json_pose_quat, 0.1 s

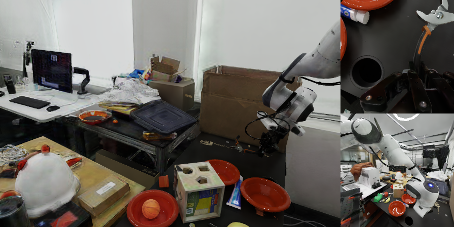R 613 -288 86, 31 25 -92, 72 -69 6, 14. Camera 270 608 613, 69 -63 -37, -67 -75 3
{"arm": {"position": [0.613, -0.288, 0.086], "rotation": [0.054, -0.898, -0.391, -0.194], "gripper": 0.014}}

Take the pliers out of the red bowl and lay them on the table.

{"arm": {"position": [0.613, -0.299, 0.037], "rotation": [0.068, -0.919, -0.341, -0.183], "gripper": 0.000}}
